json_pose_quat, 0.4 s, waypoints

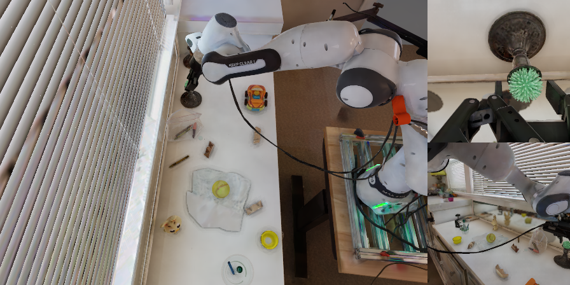R 744 -334 108, 41 0 -91, 0 100 0, 56. Camera 580 365 989, 4 -45 -89, -100 -9 0
{"arm": {"position": [0.744, -0.334, 0.108], "rotation": [0.208, 0.002, 0.978, 0.000], "gripper": 0.056}}

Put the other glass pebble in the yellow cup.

{"arm": {"position": [0.723, -0.316, 0.148], "rotation": [0.203, 0.001, 0.979, -0.001]}}
